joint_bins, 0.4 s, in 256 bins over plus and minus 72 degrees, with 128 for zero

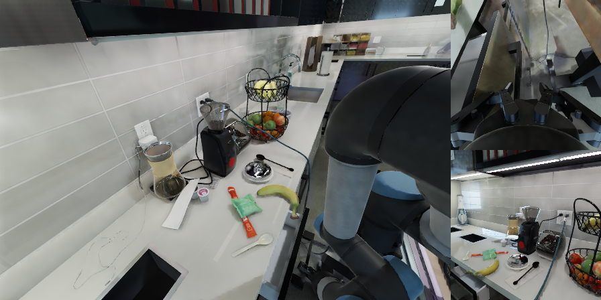R joints -132 -50 152 -171 -123 154, 138 154 -110, 21 -59 -78, -95 6 -29, 62. Camera 228 529 607, 43 -72 -55, -88 -47 -7

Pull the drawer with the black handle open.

118 100 124 155 132 113 156
